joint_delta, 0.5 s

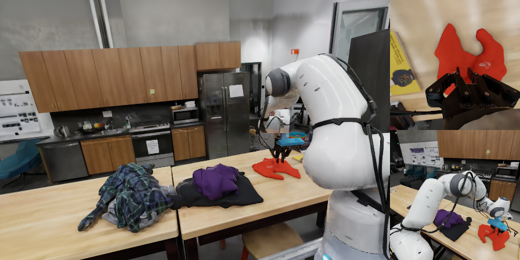R joints -11 38 -19 -105 19 140 -29, 556 -306 56, -2 1 -100, 22 98 1, 30. Camera -208 434 566, 94 -23 -26, -26 -96 -9

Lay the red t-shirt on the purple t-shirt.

R490537512517512535492501
